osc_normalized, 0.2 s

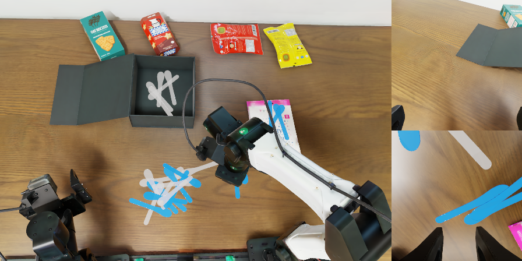R 207 -125 90, -3 -3 -100, 85 -53 -1, 28. L 211 304 135, 89 25 -39, 30 -95 8, 90. Camera 31 45 924, 33 -10 -94, -11 -99 7

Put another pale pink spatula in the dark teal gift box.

[-0.009, 0.099, -0.004, 0.007, -0.004, 0.221, 0.41, 0.000, 0.000, 0.000, 0.000, 0.000, 0.000, -1.00]
